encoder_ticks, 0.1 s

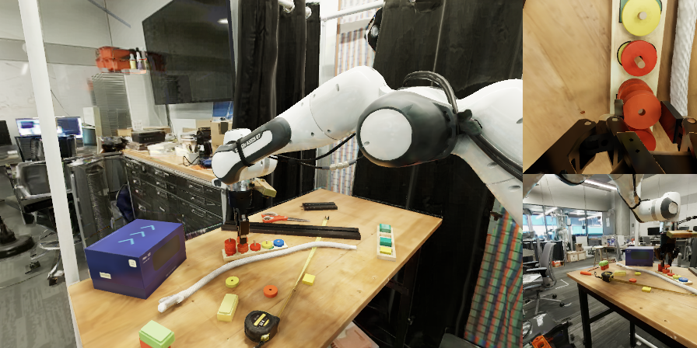R joints 5 39 -7 -78 6 117 -64, 729 6 61, -1 0 -100, -88 48 1, 35. Camera 125 469 470, 71 -66 -25, -68 -73 -3
2109,2497,1969,1156,2113,3381,1319,35

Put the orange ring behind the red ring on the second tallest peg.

2110,2497,1969,1135,2113,3406,1318,21
